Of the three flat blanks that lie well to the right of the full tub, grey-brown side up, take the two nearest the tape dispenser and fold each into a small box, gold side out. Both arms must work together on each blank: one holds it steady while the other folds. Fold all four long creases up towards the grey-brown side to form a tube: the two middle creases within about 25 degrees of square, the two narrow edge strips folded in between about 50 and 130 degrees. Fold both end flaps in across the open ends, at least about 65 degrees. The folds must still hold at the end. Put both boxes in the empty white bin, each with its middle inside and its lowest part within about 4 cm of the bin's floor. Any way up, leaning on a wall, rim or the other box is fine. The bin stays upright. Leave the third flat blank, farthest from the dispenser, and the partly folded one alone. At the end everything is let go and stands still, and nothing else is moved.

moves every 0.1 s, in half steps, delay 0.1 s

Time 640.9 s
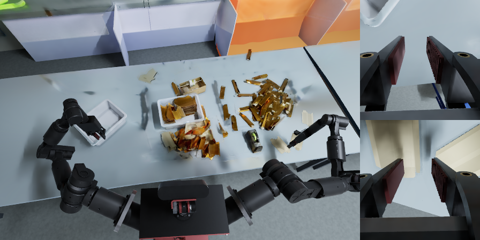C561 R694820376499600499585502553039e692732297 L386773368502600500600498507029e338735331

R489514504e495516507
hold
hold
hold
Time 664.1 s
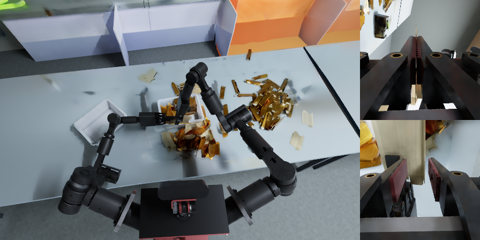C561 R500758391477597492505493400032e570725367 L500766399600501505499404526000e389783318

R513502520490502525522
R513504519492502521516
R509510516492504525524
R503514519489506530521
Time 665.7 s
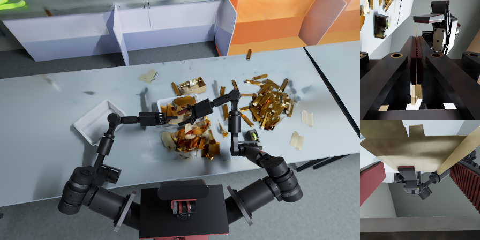C561 R500766395410541483506473404083e589772346 L500766399600501505499404526000e389783318

R501512496499506520500
R499510496497504518500
R498510498497504516500
R500510498497506516500e514524466
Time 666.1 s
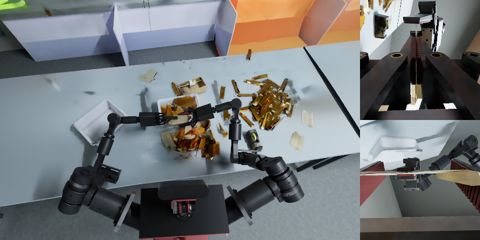C561 R499768395406530485507474404083e589777338 L500766399600501505499404526000e389783318

R500508498498504512500e521520475
R501508496498502510500
R500506498498504510500
R500506498498504510500
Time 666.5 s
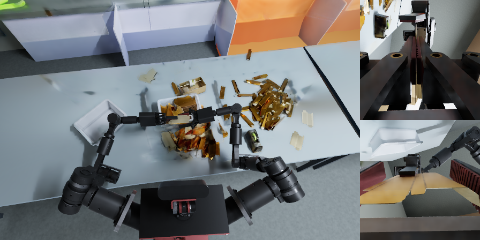C561 R499769394403522488506473404083e591781333 L500766399600501505499404526000e389783318

R500506498498502510500e516514480
R500506498498502510500e521514483
R500508498498502510500
R500506498499502508500
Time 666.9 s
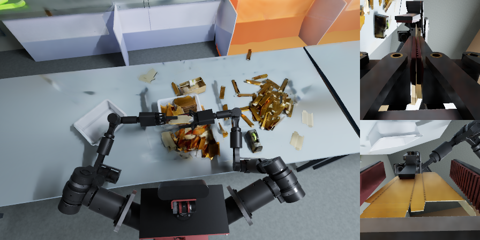C561 R500770394401513490506473404083e593784328 L500766399600501505499404526000e389783318

R498504498499502508500
R498504498500504510500e518512481
R500504498498504512500e524512480
R503508496498502510500
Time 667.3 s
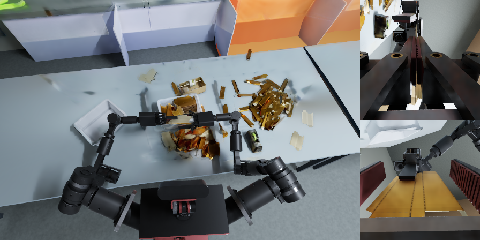C561 R499770394401506492506473404083e594785325 L500766399600501505499404526000e389783318

R500506498498502510500
R500504500498502510500
R500504500498504510500e515508484
Re518506489
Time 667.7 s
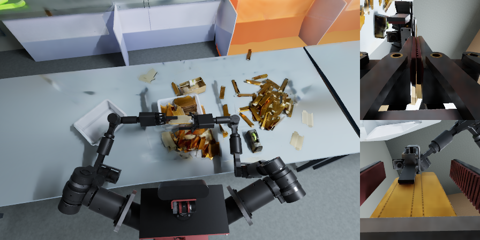C561 R499771394400499494506473404083e595786322 L500766399600501505499404526000e389783318

R501504496
hold
hold
R503502505500498500485
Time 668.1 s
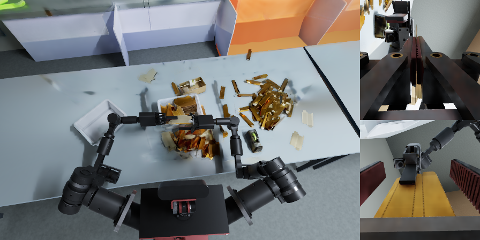C561 R499771394400498494506473404082e597787321 L500766399600501505499404526000e389783318

R507504507500498500485
R508502510502500500488
R507502507e521500508
R507502505500500500487e525500508
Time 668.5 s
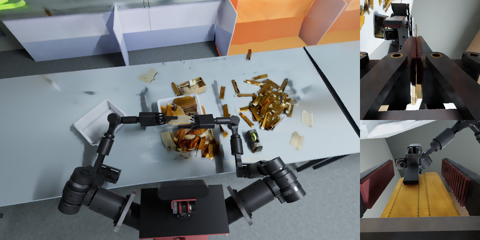C561 R501771395400498494506474404066e598787323 L500766399600501505499404526000e389783318

R507502505500498500485
R507504505500498500489
R505502505
R505502505
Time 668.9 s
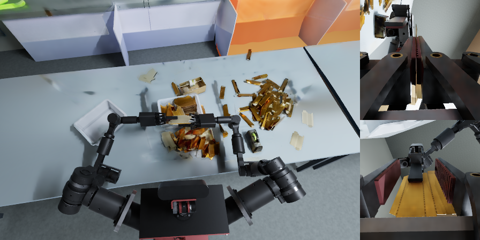C561 R502773397400498493507473404050e601786324 L500766399600501505499404526001e389783318

R503500505
R503500505500500500489
R503500505500500500489
R501498504500500500492
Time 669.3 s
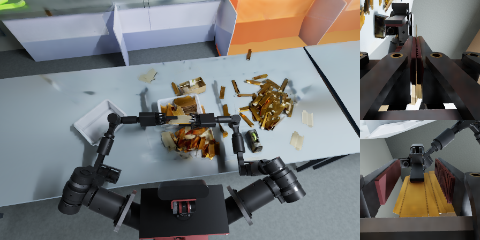C561 R502773397400498493507473404037e602786325 L500766399600501505499404526001e389783318

R501498504e513500504
R504498503e513500504
R504500503
R500494502
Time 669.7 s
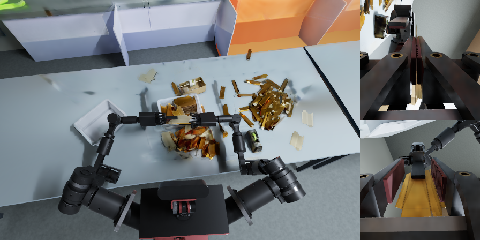C561 R503772398400498493507474404037e603786326 L500766399600501505499404526000e389783318

R499488504
R500492502
hold
hold
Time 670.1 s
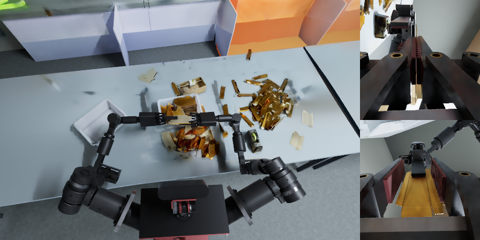C561 R503771398400498493507473404037e603786327 L500766399600501505499404526000e389783318

hold
R501494504
R501486506500502500500
R501484506
R499484504
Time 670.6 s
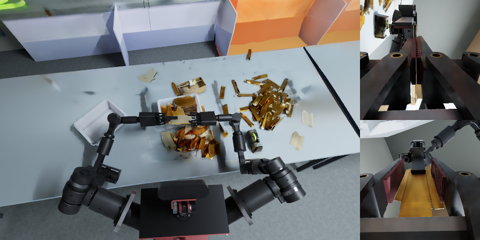C561 R503769399400498493507473404037e603785327 L500766399600501505499404526001e389783318

R499484504
R499484504
R501484506
R501482506
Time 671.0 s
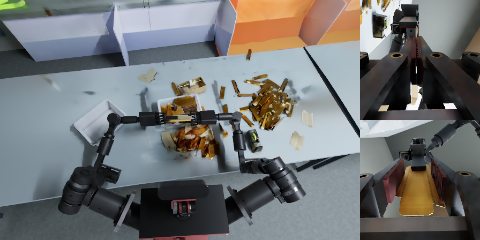C561 R503767399400499493507473404037e603785328 L500764399600500505498403526000e389783319

R501488504
R500494502
R500496502
hold
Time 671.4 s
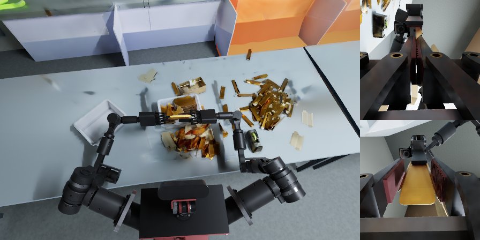C561 R503765400400499493507473404038e603785329 L500765399600500505499404527000e389783319

hold
hold
hold
hold
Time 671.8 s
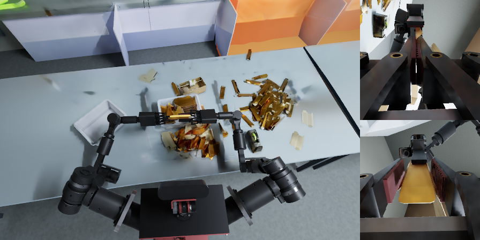C561 R503765400400499493507473404038e603785329 L500765399600500505499404527000e389783319

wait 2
R504498499500500500490
R506496499500500500490
R504496501514500500488
R502496500528500501493
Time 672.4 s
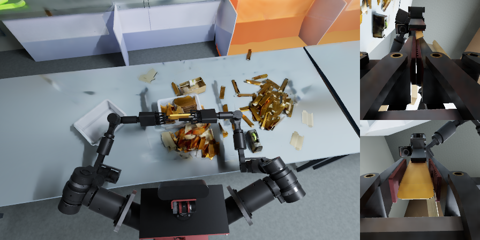C561 R503764400400499493507478403028e603785329 L500765399600500505499404527000e389783319

R502498500530500501500
R502498498532500502500
R500496498530500501500
R500496498528500503500
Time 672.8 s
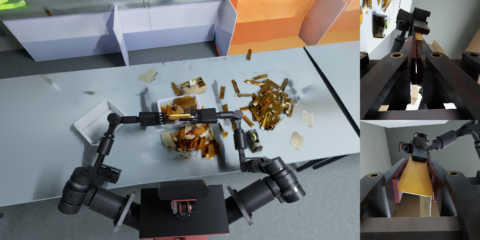C561 R504764400400499493507502400025e603785330 L500765399600500505499404526001e389783319

R500498500516500501500
hold
R500500500502500500512
R500498500502500500512
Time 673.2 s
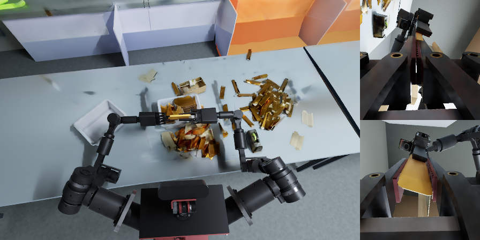C561 R504763400400499493507509401027e604785330 L500765399600500505499404527001e389783319

R508496499500500500511
R514494498500500500505
R512496500
R512496500
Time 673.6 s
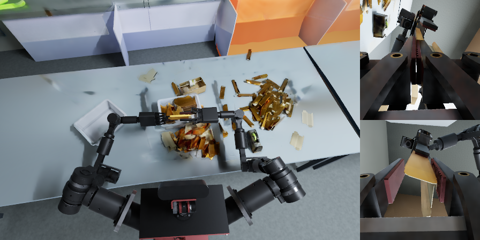C561 R505762400400499494506510401037e605785330 L500765398600500505499404527001e389783319

R516494499
R514494500
R512496500
R513496498
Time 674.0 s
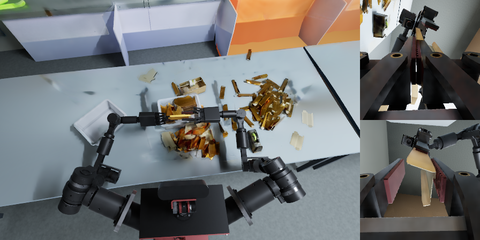C561 R508761401400499494506510401037e606785330 L500765398600500505499404527000e389783319

R513496498
R508498499
R508498499
R510496500
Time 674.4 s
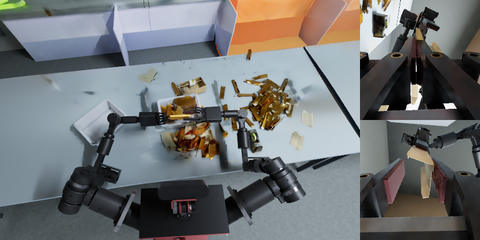C561 R510760400400499494506510401037e607785330 L500765398600500505499404527001e389783319

R510496500
R508498499
R506498499498500500500
R504500499
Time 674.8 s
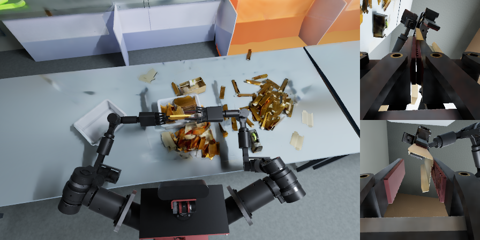C561 R512759401400499494506508401037e608785331 L500765398600500505499404527000e389783319

R505500497496500499500
R505500497490500498500
R505500497490500500500
R505500497492500501500
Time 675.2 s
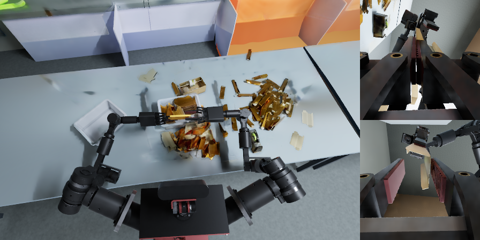C561 R513759400400499494506503400037e609785330 L500765398600500505499404527001e389783319

R505500497492500499500
R503500494492500499500
R503500496492500501500
R502500498
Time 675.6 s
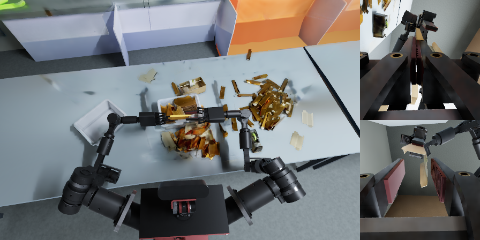C561 R514759400400499494506496400037e609785330 L500765398600500505499404527001e389783319

R503500496496498499495
R505500497492498499495
R505498497492500499500
R503498496494500499500
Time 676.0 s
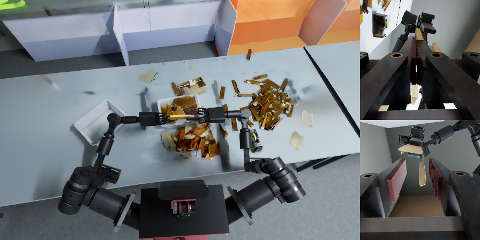C561 R514759399400499494506490401031e609785330 L500765398600500505499404527001e389783319

R503498496494500499500
hold
Re490500498
hold
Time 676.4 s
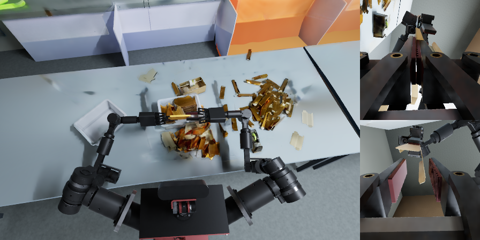C561 R515759399400499494506487401031e609785329 L500765398600500505499404527001e389783319

hold
hold
hold
R500502498498500500495
R501500496498500500495
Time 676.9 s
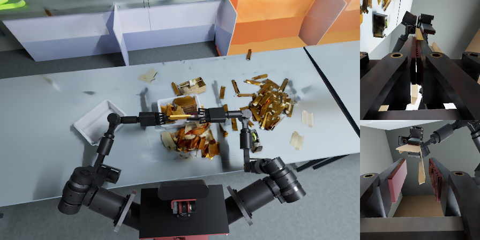C561 R515759399400499494506487401030e609785329 L500765398600500505499404527001e389783319

R501500494
R501500494
R501500496
R501500496
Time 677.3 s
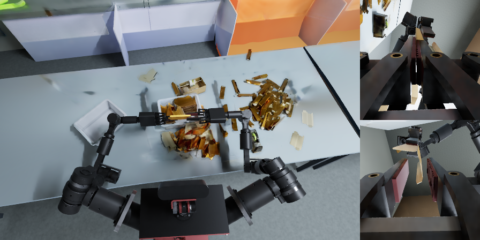C561 R515758398400499494506487401026e609786329 L500765398600500505499404527001e389783319

R501502496500500500474
R500500498500500500474
R500500500500500500485
hold
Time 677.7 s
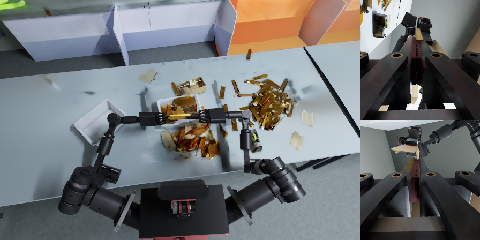C561 R515759397400499494506487401001e609786328 L500765398600500505499404526000e389783319

hold
hold
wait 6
L500498500500500500514
L498498500500500500514
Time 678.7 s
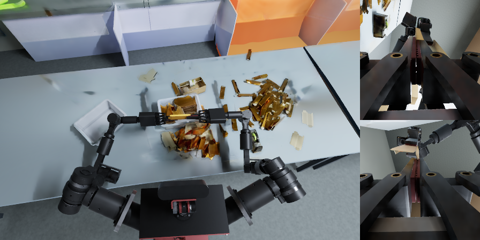C561 R515759397400499494506487401001e609786328 L500765399600500505499404526002e389783318

L486500500500500500512
L474500499
L478500498
L478500500
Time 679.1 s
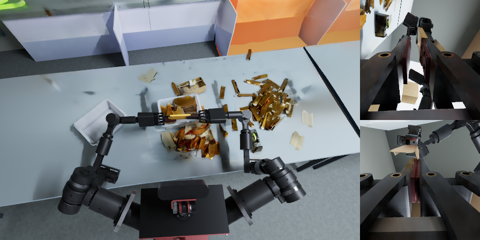C561 R515759397400499494506487401001e609786328 L496766398600501505500404527012e387783318

L474498499
L478498500
L478500498
L474498499
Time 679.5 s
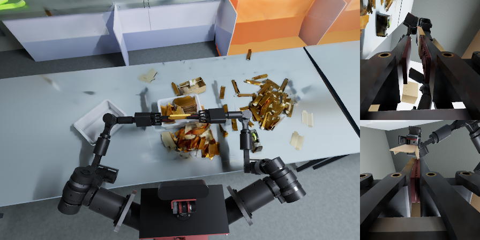C561 R515759397400499494506487401001e609786328 L492766398600501505499404527012e385783317

L478498500
L478498500
L472498497
L476498498
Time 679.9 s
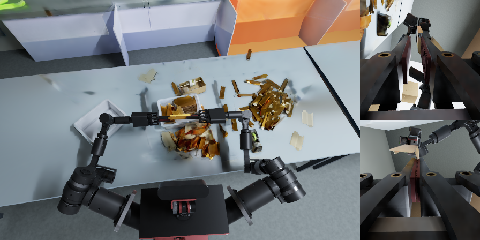C561 R515759397400499494506487401001e609786328 L487766398600501505499404527012e382782317

L480490497506500499500
L481482495510500500500
L485474491514500500494
L490470490518500501494
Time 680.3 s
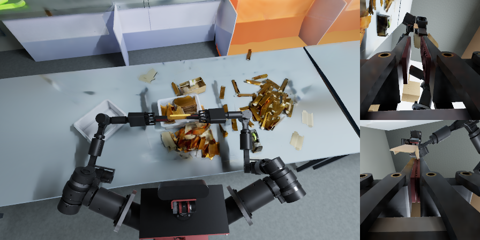C561 R515759397400499494506487401001e609786328 L484762397600500505499402520010e380782316

L492478486512500502491
L497488485506500501500
L498492486
L498494487504500501500
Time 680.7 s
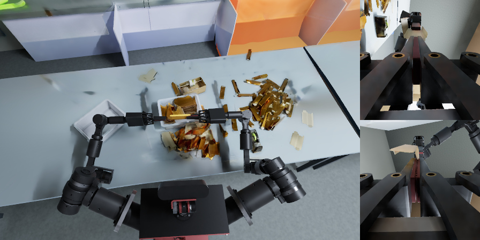C561 R515759397400499494506487401001e609786328 L482758394600500505500401513000e379782314

L500496488
L500498488
L500498490
L502498490
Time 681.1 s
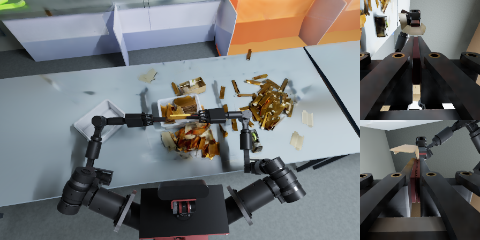C561 R515759397400499494506487401001e609786328 L482758392600501505500401512000e378783312

L502498490
L500500490
L499500492
L501498494
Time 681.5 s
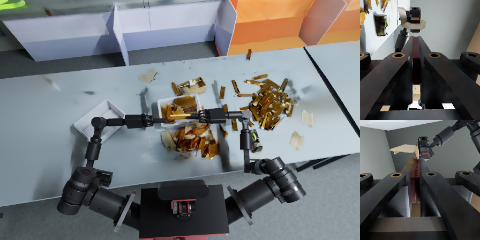C561 R515759397400499494506487401001e609786328 L482758390600501505500401512000e378783311

L502498498
L504500499
L506500499
L506500499
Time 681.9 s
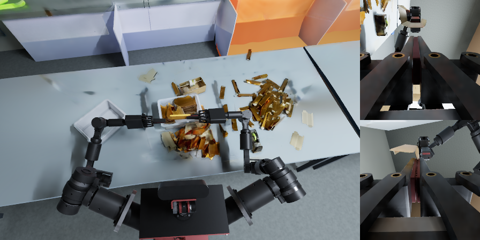C561 R515759397400499494506487401001e609786328 L483758390600501505500401512000e378784311

hold
L504500501
L504500503
L504498503
